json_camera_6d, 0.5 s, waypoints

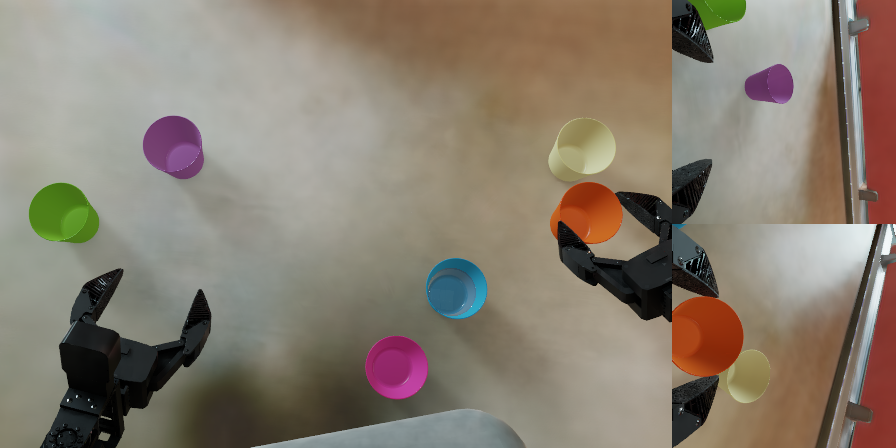R 314 -19 938, -35 -58 74, 90 -43 9, 78. L -207 63 904, 20 -68 70, 97 25 -3, 92. Camera 1046, 0 -19 -98
{"right": {"position": [0.314, -0.019, 0.938], "rotation": [-0.269, -0.694, -0.668, 0.897, -0.432, 0.088], "gripper": 0.078}, "left": {"position": [-0.207, 0.063, 0.904], "rotation": [0.157, -0.688, -0.709, 0.968, 0.249, -0.028], "gripper": 0.092}}

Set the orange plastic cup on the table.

{"right": {"position": [0.181, -0.043, 0.954], "rotation": [-0.287, -0.685, -0.669, 0.886, -0.456, 0.087], "gripper": 0.065}, "left": {"position": [-0.207, 0.063, 0.904], "rotation": [0.157, -0.688, -0.709, 0.968, 0.249, -0.028], "gripper": 0.092}}
